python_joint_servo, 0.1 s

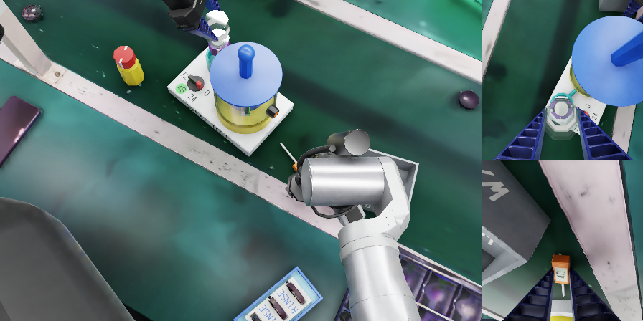R joints -71 -17 72 -53 -70 52 56, 456 43 11, 17 23 -96, -98 10 -15, 22. L joints -41 64 -21 -70 89 73 141, 481 335 160, 30 -41 -86, -81 -59 1, 42. Camera 188 -68 869, 21 24 -95, 75 -66 0
right.servo_j([-1.244, -0.299, 1.253, -0.923, -1.228, 0.900, 0.975])
right.gripper.move(0.022)
left.servo_j([-0.716, 1.110, -0.364, -1.228, 1.545, 1.272, 2.460])
left.gripper.move(0.042)

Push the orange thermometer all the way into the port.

right.servo_j([-1.246, -0.307, 1.252, -0.934, -1.227, 0.902, 0.977])
right.gripper.move(0.000)
left.gripper.move(0.030)
